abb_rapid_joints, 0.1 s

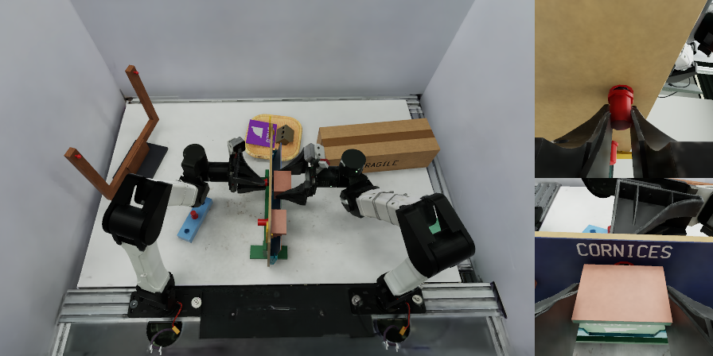R joints 22 91 38 53 -66 0, 278 -21 187, 3 100 0, 100 -3 0, 64. L joints -18 107 45 62 75 -99, 279 35 188, -5 -100 -1, 15 -2 99, 17. Camera -161 5 959, 51 1 -86, -1 -100 -2
T_ROB_R: MoveAbsJ [22.0,91.3,38.3,52.5,-65.6,0.2], vmax, fine, tool0;
T_ROB_R: g_MoveTo 64.1;
T_ROB_L: MoveAbsJ [-17.8,106.8,45.1,61.6,74.5,-99.0], vmax, fine, tool0;
T_ROB_L: g_MoveTo 16.5;

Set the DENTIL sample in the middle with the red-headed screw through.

T_ROB_R: MoveAbsJ [22.0,91.3,38.3,52.6,-65.7,0.2], vmax, fine, tool0;
T_ROB_R: g_MoveTo 22.9;
T_ROB_L: MoveAbsJ [-18.7,102.7,45.1,55.0,70.4,-68.4], vmax, fine, tool0;
T_ROB_L: g_MoveTo 0.0;
